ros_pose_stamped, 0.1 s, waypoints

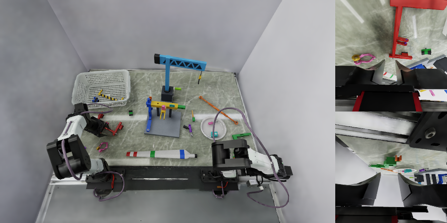R 94 -434 72, 44 3 -90, -13 99 -3, 55. L 236 333 57, 25 -11 -96, 86 -44 27, 34. Camera -150 -2 952, 50 -2 -86, 0 -100 2
right_pose: {position: {x: 0.0937, y: -0.4343, z: 0.0721}, orientation: {x: -0.067, y: 0.972, z: 0.002, w: 0.224}}
right_gripper: {position: 0.0549}
left_pose: {position: {x: 0.2359, y: 0.3329, z: 0.0574}, orientation: {x: 0.844, y: 0.518, z: 0.076, w: 0.114}}
left_gripper: {position: 0.0344}

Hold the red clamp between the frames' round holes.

right_pose: {position: {x: 0.0934, y: -0.4347, z: 0.0721}, orientation: {x: -0.068, y: 0.972, z: 0.003, w: 0.224}}
right_gripper: {position: 0.0562}
left_pose: {position: {x: 0.2487, y: 0.3314, z: 0.0614}, orientation: {x: 0.853, y: 0.493, z: 0.097, w: 0.144}}
left_gripper: {position: 0.0346}
